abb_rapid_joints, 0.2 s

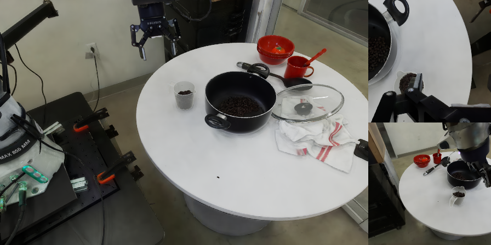R joints 18 9 3 -134 -24 123 -37, 427 83 247, -15 -41 -90, -96 28 4, 88. Camera 146 -479 646, 36 56 -75, 82 -57 -3
MoveAbsJ [17.5,9.2,2.6,-134.4,-24.4,123.2,-36.6], vmax, fine, tool0;
g_MoveTo 87.8;

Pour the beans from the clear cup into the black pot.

MoveAbsJ [19.4,15.7,3.1,-131.2,-31.4,126.6,-37.1], vmax, fine, tool0;
